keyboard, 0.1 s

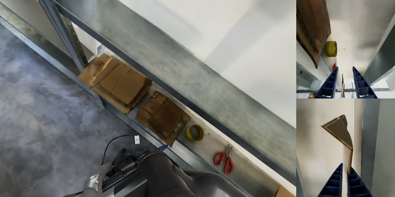R 773 682 -382, 64 0 77, -1 100 0, 8. L 193 634 0, 87 0 49, 0 -100 0, 32. Camera 735, 17 92 35, 98 -18 0

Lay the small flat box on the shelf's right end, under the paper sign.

R> d5 f12 s2 e1 l1 x8
